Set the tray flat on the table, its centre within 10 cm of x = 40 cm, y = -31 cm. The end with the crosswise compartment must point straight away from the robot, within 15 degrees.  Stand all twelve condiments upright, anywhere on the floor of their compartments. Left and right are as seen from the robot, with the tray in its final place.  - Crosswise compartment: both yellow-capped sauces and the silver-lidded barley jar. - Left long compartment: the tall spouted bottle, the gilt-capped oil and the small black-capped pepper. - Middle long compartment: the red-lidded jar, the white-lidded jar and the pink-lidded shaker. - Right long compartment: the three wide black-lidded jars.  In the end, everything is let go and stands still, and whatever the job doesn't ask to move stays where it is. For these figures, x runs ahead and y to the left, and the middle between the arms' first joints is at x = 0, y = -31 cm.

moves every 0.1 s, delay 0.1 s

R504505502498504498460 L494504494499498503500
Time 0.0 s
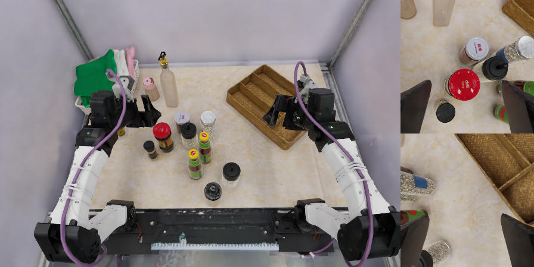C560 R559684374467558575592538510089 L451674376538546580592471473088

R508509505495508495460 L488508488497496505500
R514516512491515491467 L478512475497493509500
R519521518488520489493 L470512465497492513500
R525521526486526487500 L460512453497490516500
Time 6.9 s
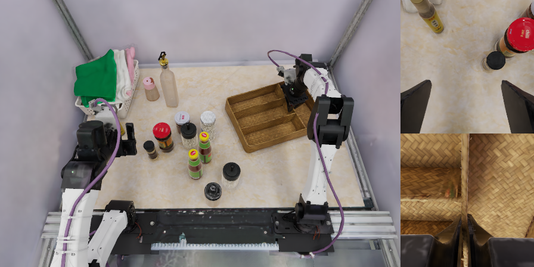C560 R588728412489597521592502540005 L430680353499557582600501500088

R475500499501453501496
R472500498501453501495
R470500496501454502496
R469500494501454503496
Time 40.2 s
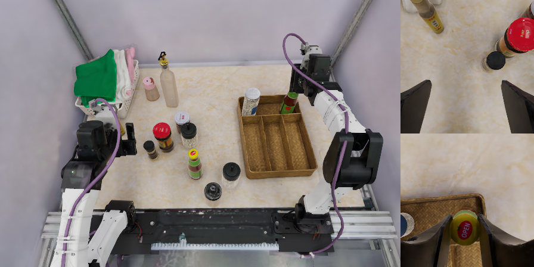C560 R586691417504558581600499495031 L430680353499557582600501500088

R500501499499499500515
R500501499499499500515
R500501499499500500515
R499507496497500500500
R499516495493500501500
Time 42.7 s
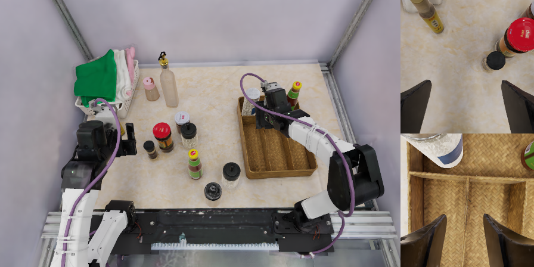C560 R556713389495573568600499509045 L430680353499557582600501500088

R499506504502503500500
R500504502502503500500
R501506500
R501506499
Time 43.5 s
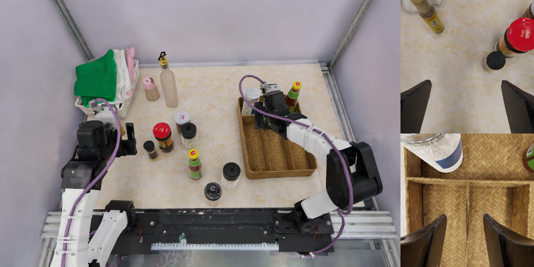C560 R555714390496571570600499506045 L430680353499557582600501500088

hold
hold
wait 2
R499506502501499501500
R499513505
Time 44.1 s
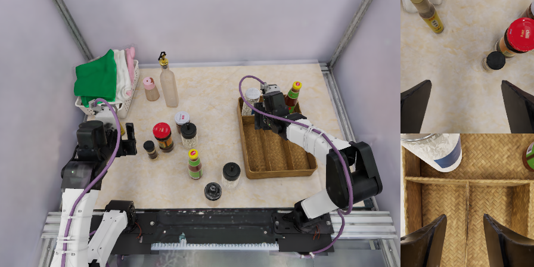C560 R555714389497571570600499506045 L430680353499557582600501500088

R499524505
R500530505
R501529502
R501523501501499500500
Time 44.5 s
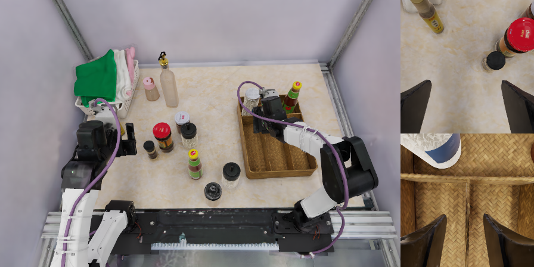C560 R556724389497573568600498506045 L430680353499557582600501500088

R499510504
R498501507503499501500
R500497507
R501497504
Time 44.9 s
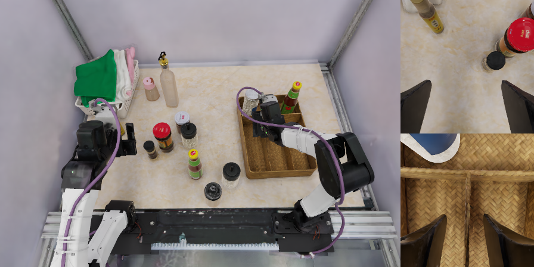C560 R555727389497572569600499506045 L430680353499557582600501500088

R501498502
hold
hold
R500500500500499500460
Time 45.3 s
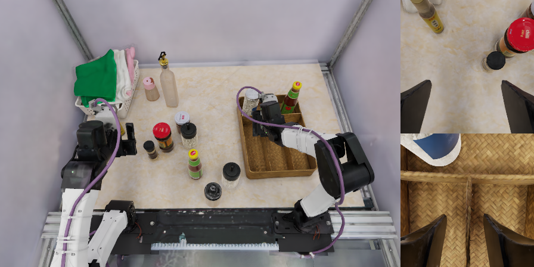C560 R555727389497571570600499506045 L430680353499557582600501500088

R500500500500499500460
R500500500500499500467
R499500500500499501494
R499500500500499501495
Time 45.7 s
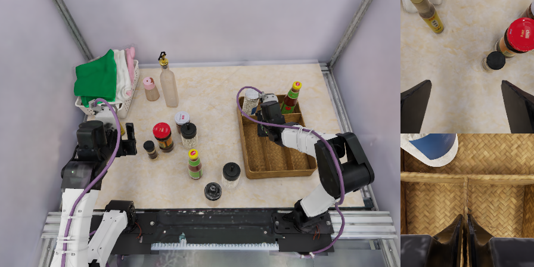C560 R556727390498571570600498505006 L430680353499557582600501500088

R499500500500499501495
R496500505499498501495
R494500510
R491501518499497501495
R487502526498497500495
R479502532498498499495
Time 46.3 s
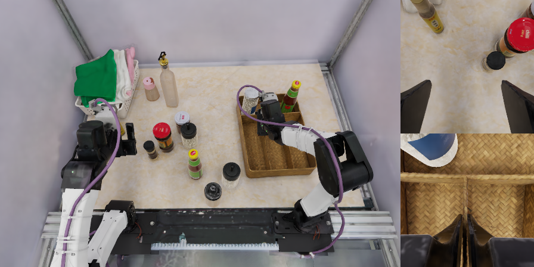C560 R555727393497571570600499505005 L430680353499557582600501500088

R500500500500500500495
R500500500
R507501485
R505501486
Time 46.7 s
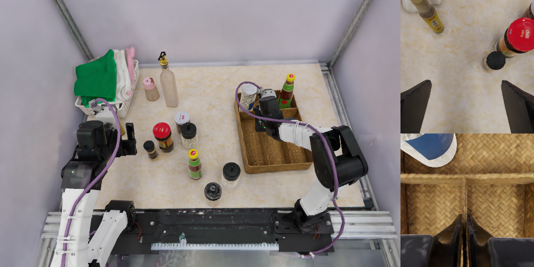C560 R554727395496570572600500506005 L430680353499557582600501500088

R505501488
R504501490
R504501490497501499495
R503501491497501499495
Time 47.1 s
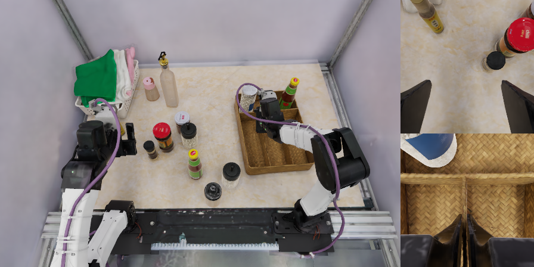C560 R554727394495569572600500506005 L430680353499557582600501500088

R503501491497501499495
R503501491497501499495
R503501492
R502501494
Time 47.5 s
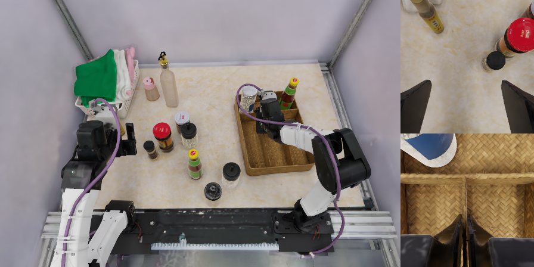C560 R555727393495570571600500507005 L430680353499557582600501500088

R502501496
R501501498
hold
hold
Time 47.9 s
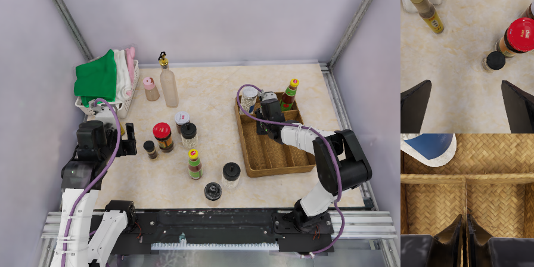C560 R555727392495571570600500507005 L430680353499557582600501500088

R502501500
R502501500
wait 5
R499501504500500500495
R496501508499499500495
R492502516499498500495
R487502523498497499495
R478502531500498499495
R471502538502500498495
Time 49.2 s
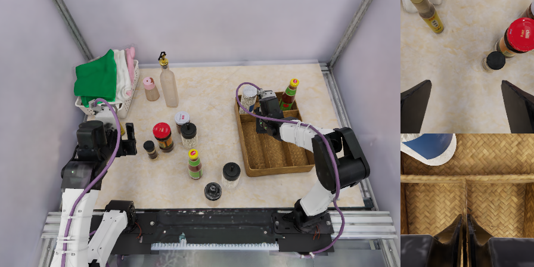C560 R554727394497574567600500505005 L430680353499557582600501500088

R458502537504500498495
R448502534504500499495
R440502525504499499495
R436502518504498500495
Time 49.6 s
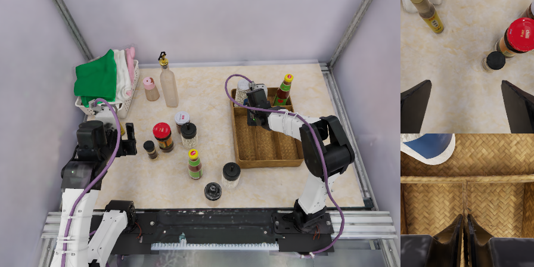C560 R545727402504574567600496498006 L430680353499557582600501500088

R434502511504496501495
R434502506503496501495
R439502503503495501495
R444502501502495501495
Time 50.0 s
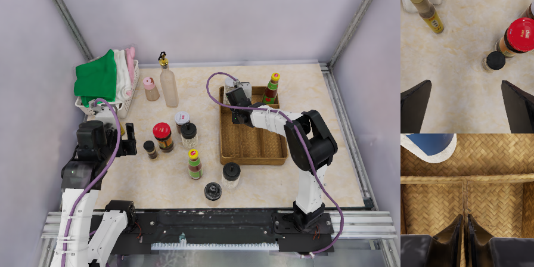C560 R531727404507573568600496494006 L430680353499557582600501500088

R450501501502494502495
R455501503503493503495
R463501504503493503495
R470501505503492502495
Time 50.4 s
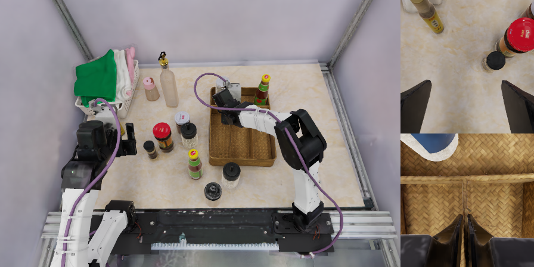C560 R523727403508573568600496493006 L430680353499557582600501500088

R473501505502492502495
R474501505502492502495
R474501505502492502495
R474501505503492502495
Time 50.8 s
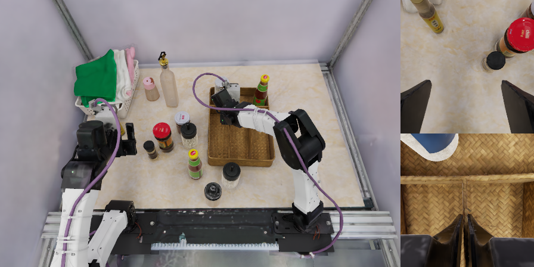C560 R523727403508573568600496492006 L430680353499557582600501500088

R476501505502492502495
R479501504502492502495
R481501504502492502495
R485501503502493502495
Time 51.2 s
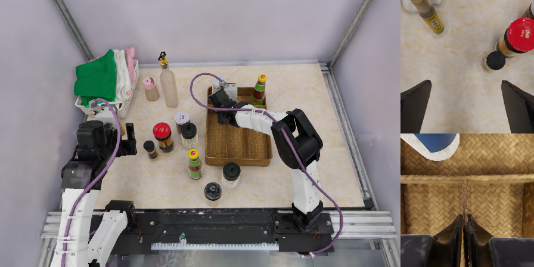C560 R520727403506572569600497495006 L430680353499557582600501500088

R489501503501495501495
R492501502501496501495
R495501502
R497501501
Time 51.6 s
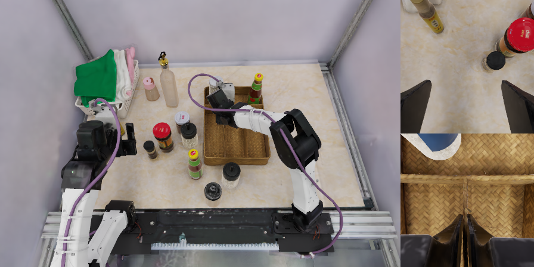C560 R517727404503572570600498499005 L430680353499557582600501500088

hold
hold
hold
hold
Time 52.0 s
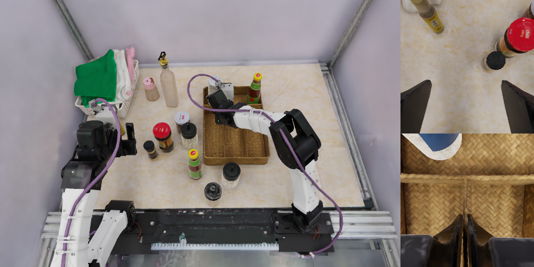C560 R517727404502571570600498500005 L430680353499557582600501500088

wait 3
R501501500500501500540
R501501500500501500540
R502500500500501500540
R510497502500504500540
R513494504501505500540
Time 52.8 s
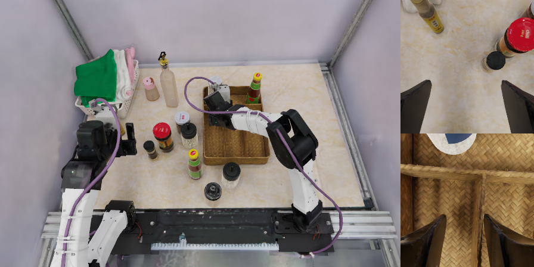C560 R513729403498572570600498504060 L430680353499557582600501500088

R512495503500505500526
R511495502500504500505
R510495501500504500500
R507495500500503500500
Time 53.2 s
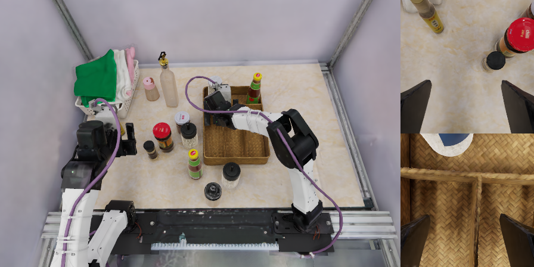C560 R515729404499572569600498502086 L430680353499557582600501500088

R504495498
R503487497500501499500
R504479496499501498500
R502462497
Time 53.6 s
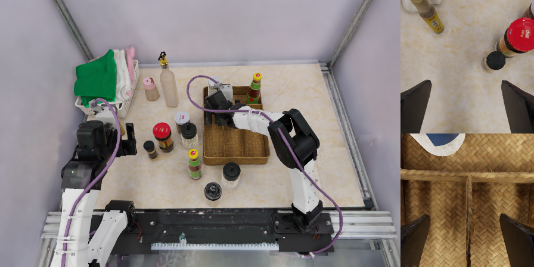C560 R517728403502573568600497501086 L430680353499557582600501500088

R499447500
R490440499503498500500
R484441494505496500500
R472446483506492499500
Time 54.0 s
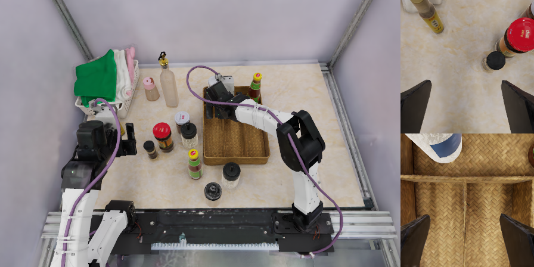C560 R517712404502571570600498500086 L430680353499557582600501500088

R457448474506487498500
R441450468507481500500
R433451466508477503500
R434459468509474504500
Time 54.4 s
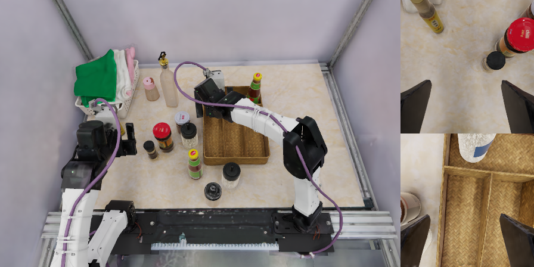C560 R502699395491567574599498514086 L430680353499557582600501500088

R436465470509472504500
R441474474508469505500
R444478478508466506500
R455482484507470505500
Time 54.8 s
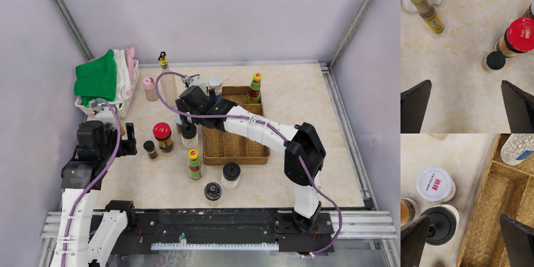C560 R487693386472563572593498538086 L430680353499557582600501500088

R466488486506474503500
R474492490504482503500
R479494492503487503500
R482493494503490503500
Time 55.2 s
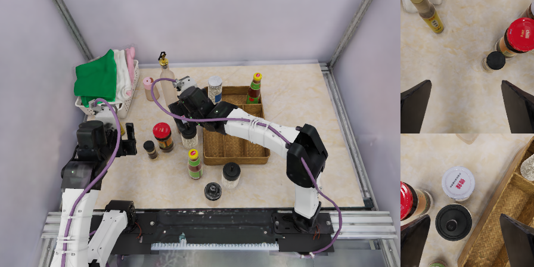C560 R483692384461562568586497551086 L430680353499557582600501500088

R483492495503492503500
R484493495503493503500
R484493495502493504500
R486494496502494504500
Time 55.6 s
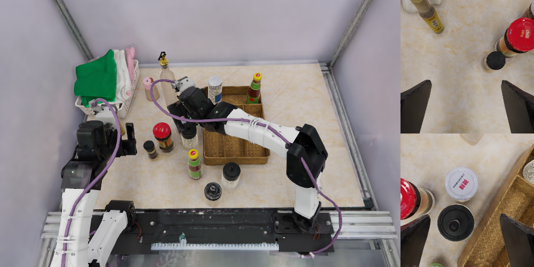C560 R481692383458560568584497554086 L430680353499557582600501500088

R491496498501496502500
R496497499
hold
hold
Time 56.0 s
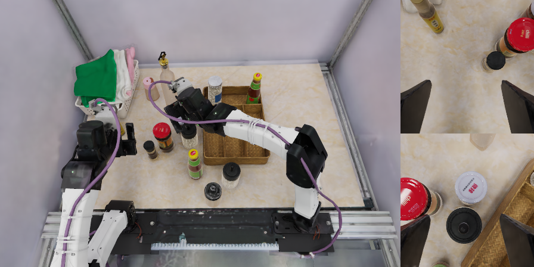C560 R479691382454559567582499558086 L430680353499557582600501500088

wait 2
R498505502501501502500
R496512503502501503500
R497528502502501503500
R498542501
R499548501
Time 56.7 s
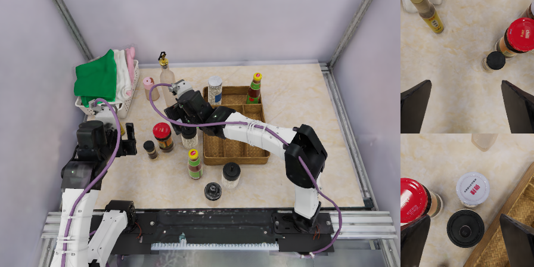C560 R479697382453558567582499558086 L430680353499557582600501500088

R497547503
R497544503500500501500
R498545502499501499500
R499537502
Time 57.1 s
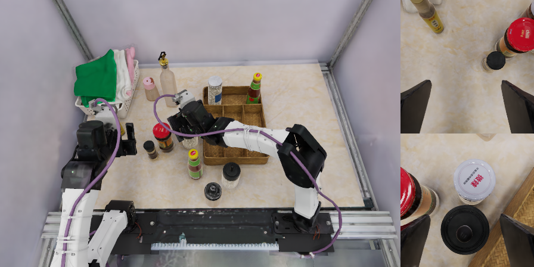C560 R479706382452556568582500558086 L430680353499557582600501500088

R500529502
R501521501
R501519501
R502520500498501497500
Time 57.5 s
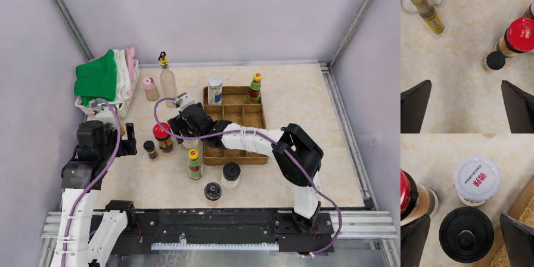C560 R478709382452555568582500558086 L430680353499557582600501500088

R503521500498501497500
R504520499497501497500
R504516499498501497500
R502507501
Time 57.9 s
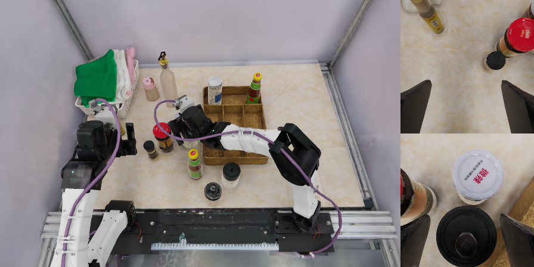C560 R478714382453558567582499558086 L430680353499557582600501500088

R501500502
R501498502
R501498502
R501498501
R501498501
R501498501
R501498501
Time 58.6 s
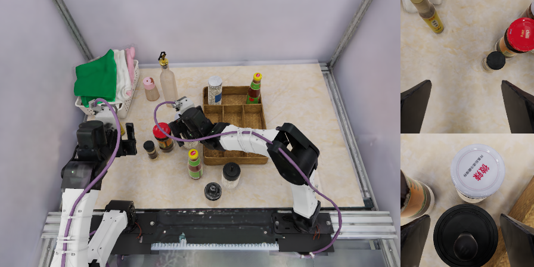C560 R479714382454558567582499557086 L430680353499557582600501500088

hold
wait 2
R500498501500500500460
R500498501500500500460
R500498501500500500460
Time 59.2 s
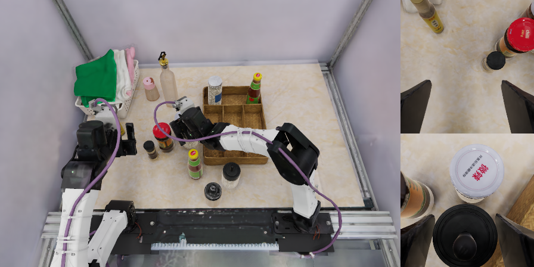C560 R479714382454558567582499557063 L430680353499557582600501500088

R500498500500500500460
R500499500500500500460
R500498500500500500460
R501490500
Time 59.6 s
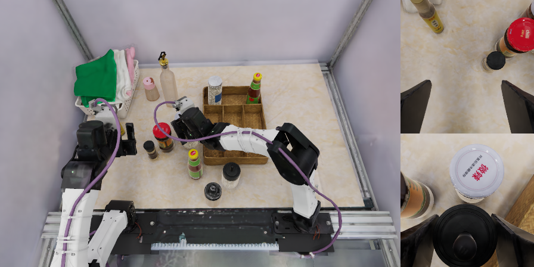C560 R479714382454558567582499557063 L430680353499557582600501500088

R501482500
R499472501501500502490
R496462503502499504490
R494462504503500505490
R493463505504499507490
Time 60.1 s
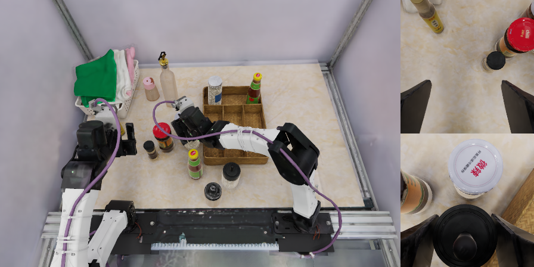C560 R480714381457562565582497557063 L430680353499557582600501500088

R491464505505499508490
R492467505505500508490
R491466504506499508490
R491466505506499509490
